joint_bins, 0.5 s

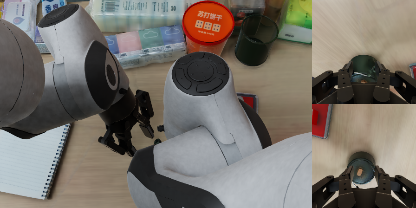R joints 15 -6 13 -156 0 151 60, 356 -67 122, 1 -1 -100, -98 -22 -1, 40. L joints -16 14 -5 -138 -39 138 -94, 402 26 77, -26 -37 -89, 87 -49 -4, 44. Camera 89 -28 898, 44 3 -90, 7 -100 0

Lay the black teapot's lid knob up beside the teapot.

128 128 128 128 128 128 128 120 127 128 129 127 126 128 129 131
